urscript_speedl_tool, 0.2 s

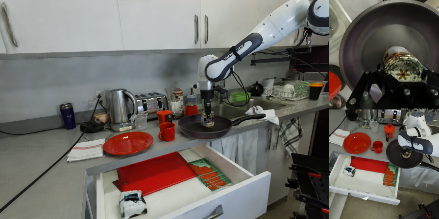R 232 300 884, 2 100 1, -16 1 -99, 74. Camera 568, -2 26 97, 100 7 0

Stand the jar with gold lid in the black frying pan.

speedl(in_tool([-0.001, 0.001, 0.050, 0.00, 0.00, 0.00]), a=5)
rq_move(160)
